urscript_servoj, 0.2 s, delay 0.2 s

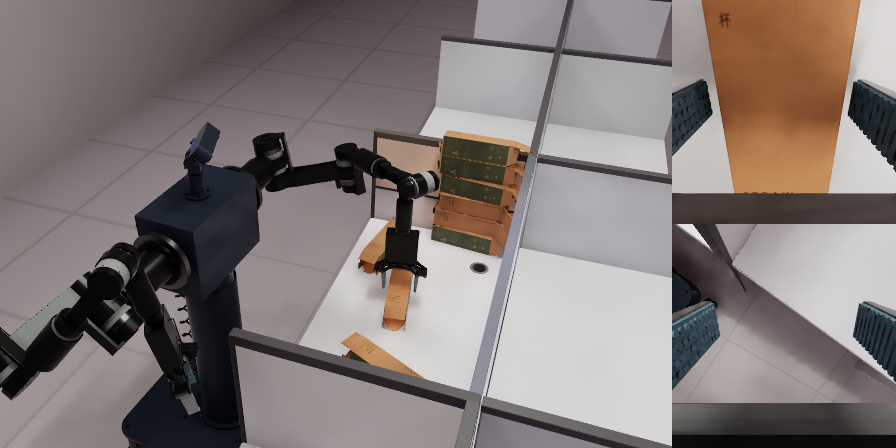R joints 52 1 -105 102 124 -20, 356 -497 252, 29 1 -96, 62 -77 19, 84. L joints -12 67 -58 83 -99 41, 554 245 43, 1 0 -100, 97 23 1, 84. Torso joints 27. Base. Head 23 42. Camera 994 -1202 1304, -34 75 -56, 91 41 0
servoj([0.9153, 0.0250, -1.8306, 1.7732, 2.1574, -0.3509]) # right
rq_move(0) # right
servoj([-0.2049, 1.1685, -1.0130, 1.4546, -1.7327, 0.7197]) # left
rq_move(0) # left
set_torso([0.027])
set_base([0.000, 0.000, 0.0000])
set_head([0.4091, 0.7395])

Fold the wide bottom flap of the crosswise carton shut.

servoj([-0.1779, 1.1576, -1.0303, 1.4688, -1.7112, 0.7153]) # left
set_base([0.000, 0.000, 0.0006])
